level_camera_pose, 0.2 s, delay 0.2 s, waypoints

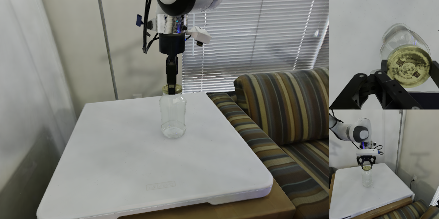R 15 247 590, -1 100 1, -7 0 -100, 65. Camera 422, -2 48 88, 100 4 0
R504562398499600501493500400065

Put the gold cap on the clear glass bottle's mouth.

R504562397499600500493500400088
